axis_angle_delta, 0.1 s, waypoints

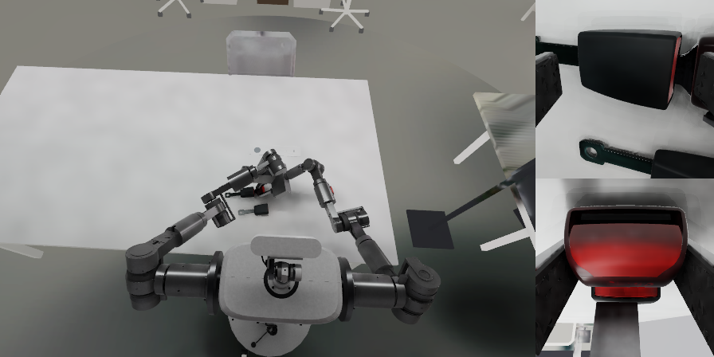R 529 88 26, -13 71 -69, -98 -19 -1, 50. L 523 146 65, -5 31 -95, 17 -94 -31, 71. Camera -109 40 1359, 47 1 -88, 5 -100 1

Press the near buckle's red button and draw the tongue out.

right position: 0.3 0.1 0.2; rotation: 0.04 0.01 -1.00 0.6; gripper: 3.8
left position: -0.6 0.6 -0.2; rotation: 0.64 0.70 0.32 0.5; gripper: 7.0
